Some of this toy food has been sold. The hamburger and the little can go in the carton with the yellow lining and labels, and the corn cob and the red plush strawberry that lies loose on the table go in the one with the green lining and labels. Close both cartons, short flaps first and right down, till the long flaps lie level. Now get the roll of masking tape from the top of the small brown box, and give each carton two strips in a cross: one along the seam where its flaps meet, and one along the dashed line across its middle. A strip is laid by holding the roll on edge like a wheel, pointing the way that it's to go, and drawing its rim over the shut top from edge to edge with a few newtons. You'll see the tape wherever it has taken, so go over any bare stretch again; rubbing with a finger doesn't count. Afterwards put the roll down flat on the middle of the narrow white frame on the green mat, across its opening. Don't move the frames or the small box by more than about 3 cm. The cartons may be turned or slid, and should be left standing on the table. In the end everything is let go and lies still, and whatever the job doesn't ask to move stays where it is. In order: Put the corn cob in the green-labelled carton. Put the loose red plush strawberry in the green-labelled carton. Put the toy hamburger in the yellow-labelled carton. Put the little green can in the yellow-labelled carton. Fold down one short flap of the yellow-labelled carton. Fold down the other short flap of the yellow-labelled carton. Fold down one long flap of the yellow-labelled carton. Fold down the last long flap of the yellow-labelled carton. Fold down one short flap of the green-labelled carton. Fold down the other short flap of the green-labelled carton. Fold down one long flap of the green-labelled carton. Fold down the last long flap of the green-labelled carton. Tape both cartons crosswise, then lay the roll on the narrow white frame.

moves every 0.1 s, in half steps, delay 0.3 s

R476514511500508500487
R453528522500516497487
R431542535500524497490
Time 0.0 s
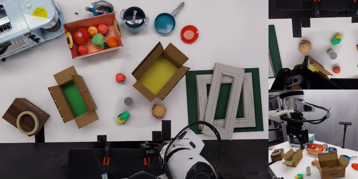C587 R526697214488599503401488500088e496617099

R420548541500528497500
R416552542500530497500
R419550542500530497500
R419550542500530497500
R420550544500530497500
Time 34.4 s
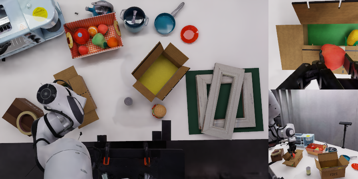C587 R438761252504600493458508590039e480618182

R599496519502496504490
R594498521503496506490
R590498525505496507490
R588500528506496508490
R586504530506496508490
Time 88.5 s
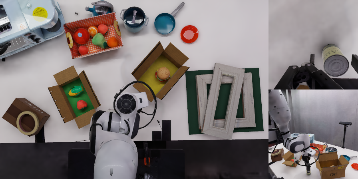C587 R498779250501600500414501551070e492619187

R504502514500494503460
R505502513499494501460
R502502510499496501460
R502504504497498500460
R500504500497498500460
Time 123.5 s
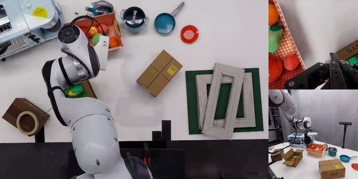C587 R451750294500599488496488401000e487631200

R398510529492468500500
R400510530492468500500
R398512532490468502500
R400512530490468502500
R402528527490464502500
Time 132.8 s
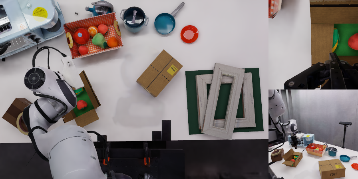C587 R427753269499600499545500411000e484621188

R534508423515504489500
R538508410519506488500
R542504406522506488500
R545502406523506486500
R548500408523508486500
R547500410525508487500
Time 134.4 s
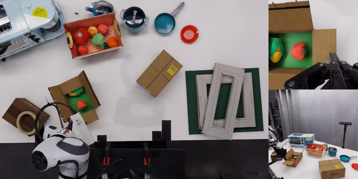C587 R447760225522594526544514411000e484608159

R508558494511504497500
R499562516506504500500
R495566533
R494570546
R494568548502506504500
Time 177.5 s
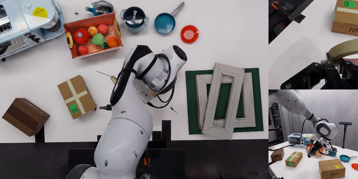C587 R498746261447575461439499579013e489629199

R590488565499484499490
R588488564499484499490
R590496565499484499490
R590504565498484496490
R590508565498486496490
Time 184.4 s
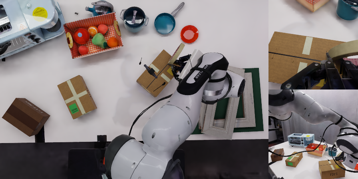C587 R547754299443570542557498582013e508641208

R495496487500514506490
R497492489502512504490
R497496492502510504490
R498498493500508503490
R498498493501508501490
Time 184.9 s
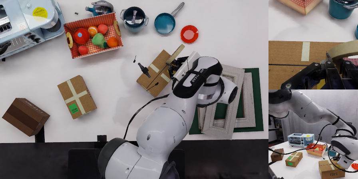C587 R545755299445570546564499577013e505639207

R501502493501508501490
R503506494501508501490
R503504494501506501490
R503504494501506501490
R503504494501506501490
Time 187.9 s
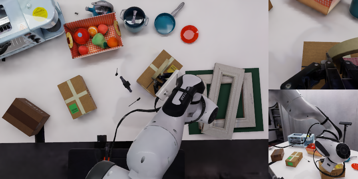C587 R528757280446570547565498576014e499626195

R435510408
R435510408
R436510407
R439510412
R444510416
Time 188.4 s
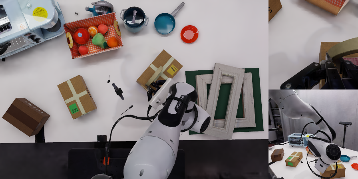C587 R520757272446570547565498576013e498621189

R450512425
R456512430
R457468431
R456426433
R462426441
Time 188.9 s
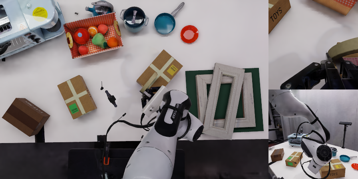C587 R514757265446570547565498576013e498617183

R470432459
R479450470503504506490
R486474471
R489486474
R489490476
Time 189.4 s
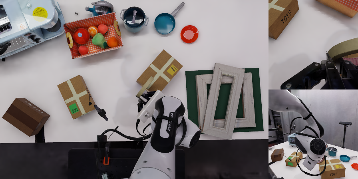C587 R510750259447571545564498577013e500611172

R491490483
R494490492
R497492497
hold
hold
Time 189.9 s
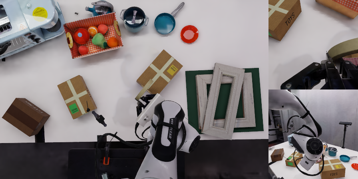C587 R508748256446571546564499576012e502610167

R501504501
R501504501
R501504501
R501504501
R501504501
R501504501
R501504501
R501504501
R501504501
R501504501
R501504501
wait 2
R502500504
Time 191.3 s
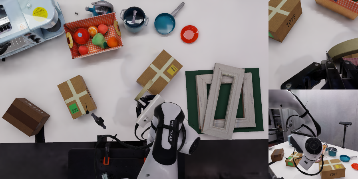C587 R508747255446570546565500576012e502609165

R502498504
R502498504
R530476500492496490490
R556456494485494481490
R578458495477492471490
R583462495477492469490
R587480490480494471490
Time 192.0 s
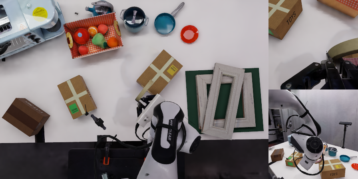C587 R511748254449576541562500578012e503609164

R591498486482494473490
R595512481482494475490
R600518482482494475490
R604524484480494474490
R605526485480494474490
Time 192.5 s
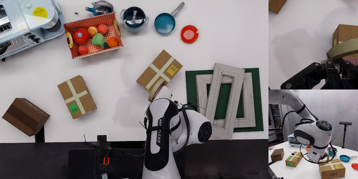C587 R527744254463589527557499582012e504608162

R604528486480494471490
R605528485480494471490
R605526485480494471490
R605526485480494471490
R608526485482494473490
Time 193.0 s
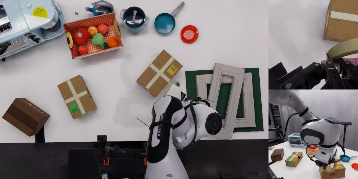C587 R544747251477596517553498585012e504610167

R608526485483494471490
R610526483482494470490
R610526483482492470490
R610524483482492470490
R610524483482492470490
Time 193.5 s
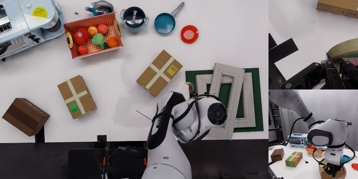C587 R562751249494600506548497588012e502614177

R611524482483492468490
R611526482483492468490
R612526480483490468490
R614526482483490468490
R615524480483490468490
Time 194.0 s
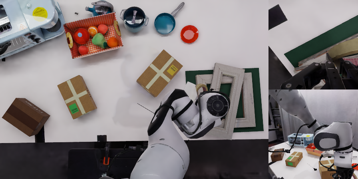C587 R580755247513599497543497590012e499620188

R615524480483488468490
R616522479483488468490
R614522479483488468490
R611522479481486464490
R607522481480484460490
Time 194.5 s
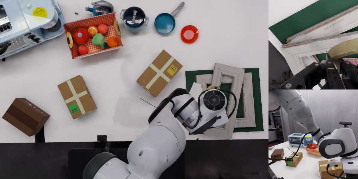C587 R600759245534593490538496592012e497632201

R595532481481486461490
R587540482483488465490
R564548486484490464490
R546552491485490462490
R529544491490494472490
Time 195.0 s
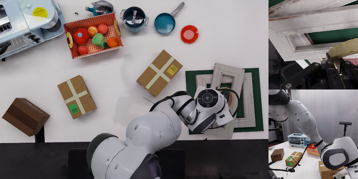C587 R615764242555583486530497595012e494646212

R520532493493496480490
R517520494498500487490
R518510492501502493490
R518508492
R514508491
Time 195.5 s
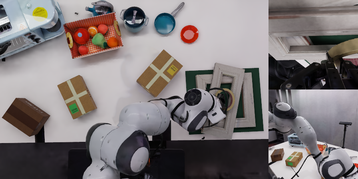C587 R619773242567573484524499597012e490661219

R514510491
R512510489
R511510491
R509508490
R508506491503504503524
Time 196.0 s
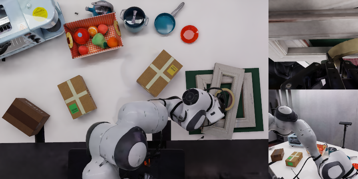C587 R620774242568571484524499597012e489665220

R508506491503504503524
R508506491503504503524
R507506490501502501514
R504506493501500501505
R503504497
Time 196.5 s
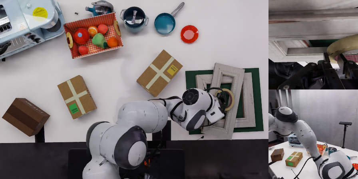C587 R620775242569571484525498597027e489666220

hold
hold
hold
hold
hold
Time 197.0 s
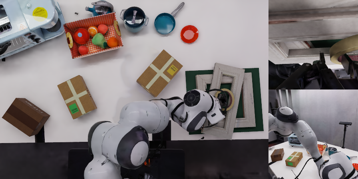C587 R621776241568571484526497597037e491667220

hold
R497474500
R497452500
R492418500
R484390499
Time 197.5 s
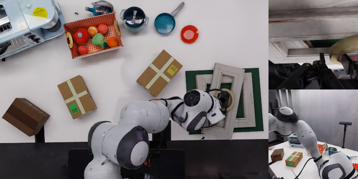C587 R621775241568571484525498597037e490666220

R466368493499504504540
R450358490497506506540
R443378486498506509540
R444402484498504509539
R455444478499504507530
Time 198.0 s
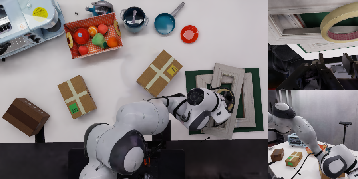C587 R623757244571569485523497597049e486660218

R469474475499504507520
R479492473497504506511
R485496475497504506500
R486496479499504504500
R486494482499504504500
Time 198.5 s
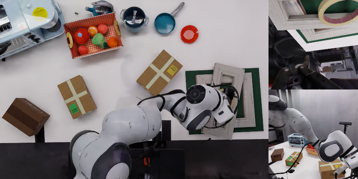C587 R618746245570570486523497597087e478652213

R487494485
R488494492
R490496496
R496498499
hold
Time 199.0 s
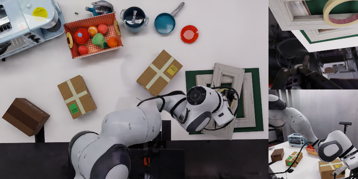C587 R617745243568571484525498597088e478651213

hold
R506500500
R504500501
R504500501
R504500501
R504500501
R504500501
R504500501
R504500501
R504500501
R504500501
R504500501
R503500503
R503500503
R503500503
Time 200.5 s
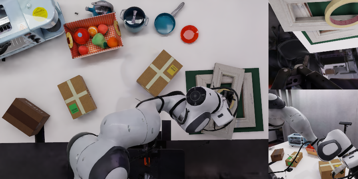C587 R616745242568572484525498597088e477649212

R503500503
R502500504
R503500503
hold
hold
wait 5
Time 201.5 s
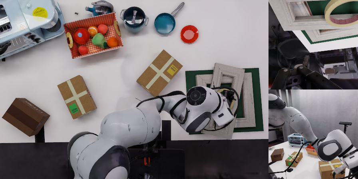C587 R616745242568571483525499597088e478650212

done
